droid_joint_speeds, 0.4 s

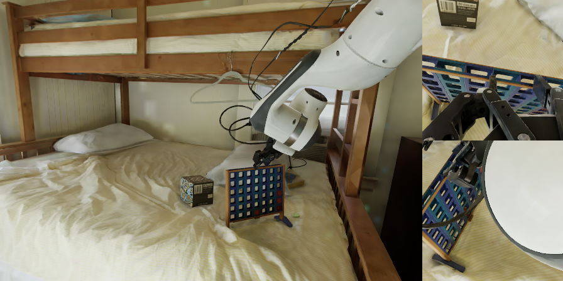R joints 50 28 -57 -123 70 172 128, 670 -142 350, 59 -21 -78, -21 -97 11, 47. Camera 193 593 609, 70 -68 -20, -69 -72 4

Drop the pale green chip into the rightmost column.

[-0.33, -0.39, 0.20, -0.17, 0.23, -0.10, -1.28, 0.47]
